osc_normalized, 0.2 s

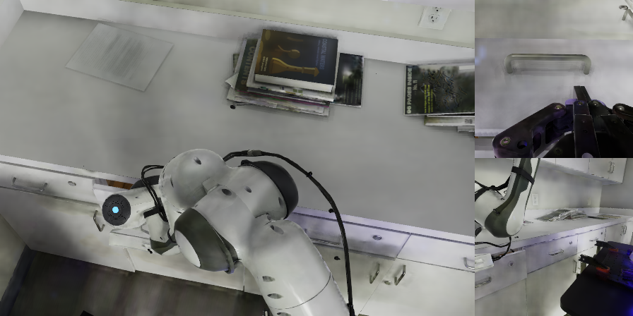R 554 372 -75, 44 -12 -89, 27 96 0, 0. Camera -140 191 1239, 54 -4 -84, -8 -100 0

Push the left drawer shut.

[0.081, -0.024, -0.001, 0.000, 0.000, 0.000, 1.00]
